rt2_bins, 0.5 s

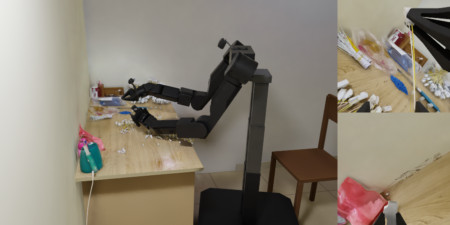R 670 -87 188, 85 47 -25, 20 -72 -67, 9. L 596 -33 119, 74 -67 7, -57 -56 59, 36. Camera 123 1777 798, 13 -93 -34, -99 -14 0

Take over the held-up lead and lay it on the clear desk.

0 128 128 128 128 128 128 255 128 115 129 114 126 133 158
